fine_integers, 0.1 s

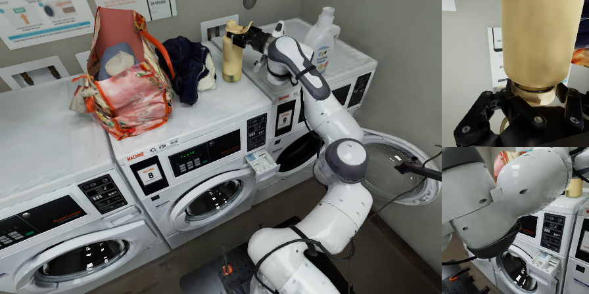R 814 -277 232, 89 45 5, -45 89 0, 69. Camera -5 204 642, 56 -29 -78, -46 -89 0
81431,-27687,23196,-3520,14930,3768,6946

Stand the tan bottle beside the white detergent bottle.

77238,-33087,27312,-2255,15169,2374,2964
